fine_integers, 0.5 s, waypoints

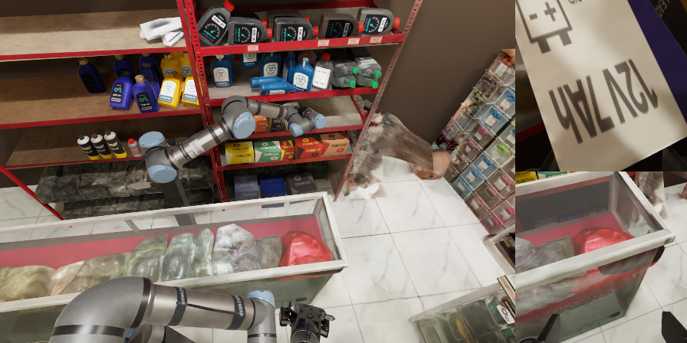R 567 -397 165, 23 63 -74, 94 -34 0, 88. L 791 765 30, -22 90 -38, -91 -5 41, 88. Camera 395 -570 1141, 7 61 -79, 99 -12 0
56675,-39732,16452,-21276,-14921,-8163,8760,79071,76473,3008,-14327,17791,13829,8760

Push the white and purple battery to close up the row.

56669,-39750,16478,-21275,-14924,-8166,8760,75658,76491,3335,-14327,17780,13825,8760
